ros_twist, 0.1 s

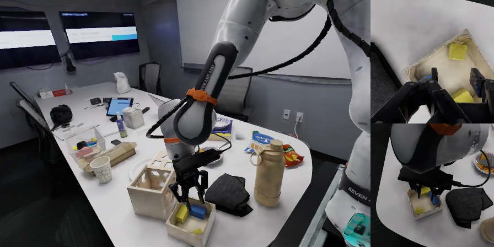R 360 243 112, -35 9 -93, 20 98 2, 47. Camera 32 516 603, 71 -57 -42, -66 -75 -10

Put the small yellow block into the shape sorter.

twist: {linear: {x: -0.014, y: -0.005, z: -0.024}, angular: {x: -0.06, y: 0.05, z: -0.26}}
gripper: {position: 0.047}
